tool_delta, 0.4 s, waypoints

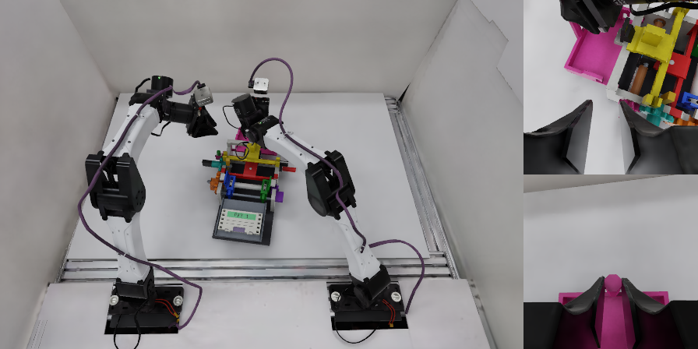R -9 804 733, 13 43 89, 99 -2 -14, 16. L -148 755 641, 87 45 21, 23 0 -97, 30. Camera 946, 0 85 53, 100 0 0

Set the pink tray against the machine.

R513500494500502503484 L500500500500500500500
